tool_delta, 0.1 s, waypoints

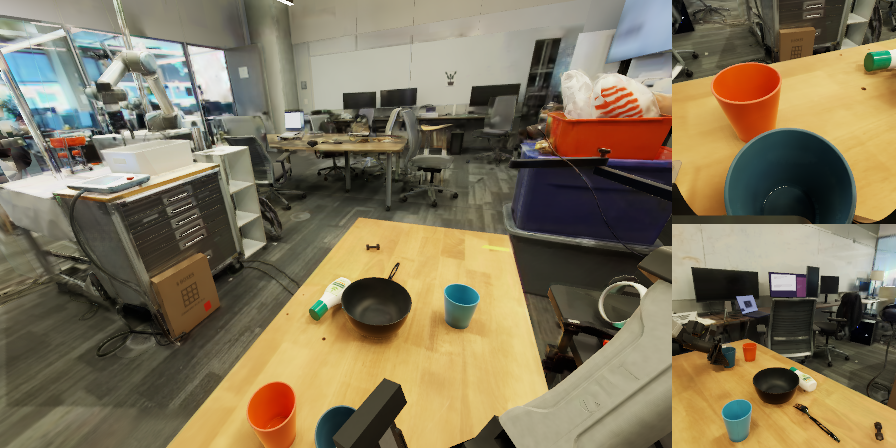R -11 488 208, -64 42 64, 71 0 70, 61. Camera 519, -3 43 90, 100 6 0

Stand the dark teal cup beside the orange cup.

R496501499501499499492
